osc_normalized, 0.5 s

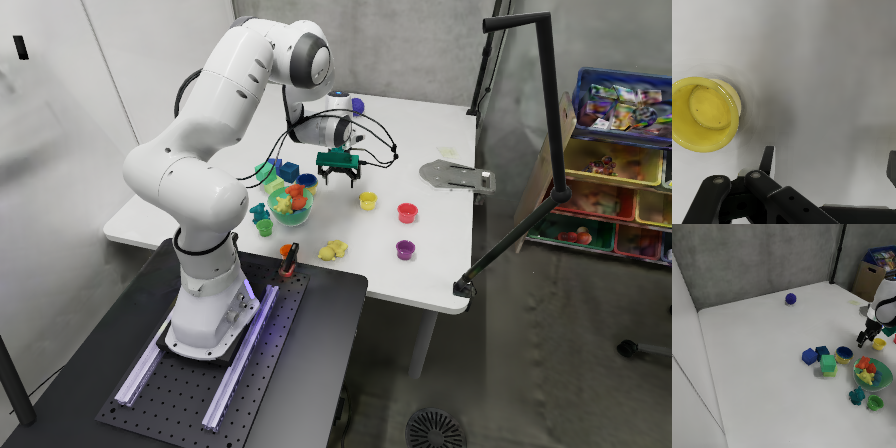R 614 -128 61, 0 -1 -100, -6 100 -1, 86. Camera -481 -406 940, 70 19 -69, 25 -97 -1

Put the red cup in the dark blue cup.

[-0.069, -0.437, 0.004, 0.000, 0.000, 0.000, -0.95]
